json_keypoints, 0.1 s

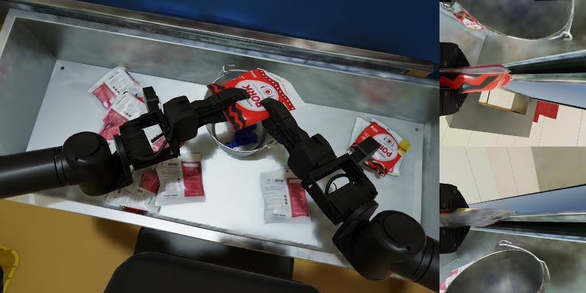R 421 -47 348, 69 67 -25, -34 0 -94, 19. L 431 3 343, 54 -81 -21, 34 -1 94, 21. Camera 159 3 991, 24 5 -97, 19 -98 0
{"right": {"points": [337.7, -128.1, 378.0, 427.6, -47.1, 366.1, 414.4, -47.2, 329.5]}, "left": {"points": [365.4, 100.2, 367.5, 437.7, 2.4, 362.2, 423.5, 2.7, 323.5]}}

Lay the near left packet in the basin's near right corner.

{"right": {"points": [337.6, -128.0, 378.1, 424.3, -47.1, 357.1, 417.5, -47.2, 338.3]}, "left": {"points": [365.0, 100.3, 367.0, 439.4, 2.4, 367.9, 420.9, 2.7, 317.3]}}
